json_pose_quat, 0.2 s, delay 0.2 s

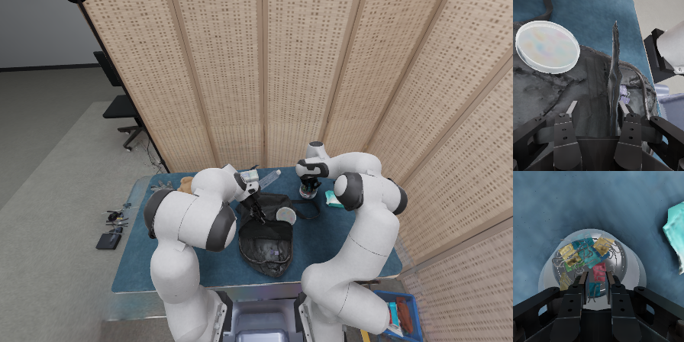R 611 -287 50, -15 -3 -99, -60 -79 11, 20. L 373 -1 137, -38 -54 -75, -91 5 42, 44. Camera -114 -11 1091, 64 3 -77, 1 -100 -3
{"right": {"position": [0.611, -0.287, 0.050], "rotation": [0.037, 0.944, -0.322, -0.066], "gripper": 0.020}, "left": {"position": [0.373, -0.001, 0.137], "rotation": [0.348, 0.689, -0.634, 0.047], "gripper": 0.044}}

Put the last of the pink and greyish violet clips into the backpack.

{"right": {"position": [0.611, -0.288, 0.041], "rotation": [0.037, 0.963, -0.257, -0.072], "gripper": 0.025}, "left": {"rotation": [0.348, 0.689, -0.634, 0.046]}}
